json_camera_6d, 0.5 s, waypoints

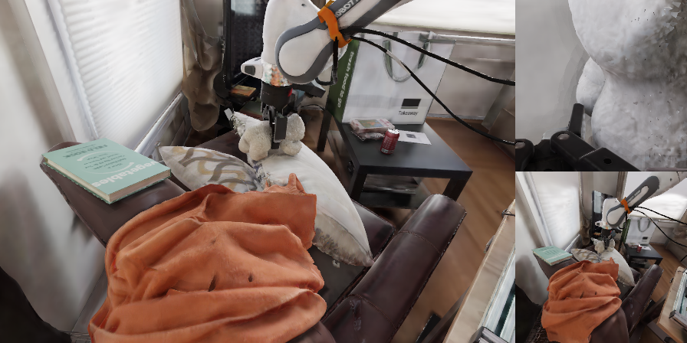R 35 -88 813, -7 77 64, 22 63 -74, 87. Camera 784, 6 -81 -59
{"arm": {"position": [0.035, -0.088, 0.813], "rotation": [0.973, -0.086, 0.216, 0.221, 0.634, -0.741], "gripper": 0.087}}

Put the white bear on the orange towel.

{"arm": {"position": [0.036, -0.089, 0.813], "rotation": [0.973, -0.088, 0.215, 0.221, 0.633, -0.742], "gripper": 0.035}}
